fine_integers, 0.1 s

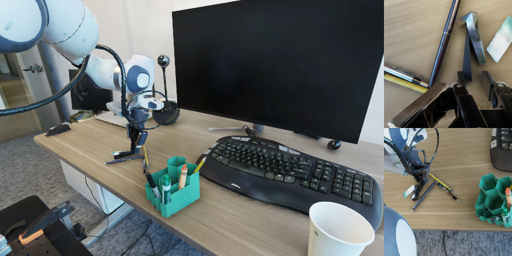R 651 300 16, -24 5 -97, 21 98 0, 28. Camera 258 -332 388, 70 60 -38, 64 -77 -4
65114,29986,1575,-3035,-28816,-367,2778

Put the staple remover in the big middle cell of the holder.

65118,29982,1578,-3052,-28799,-393,0
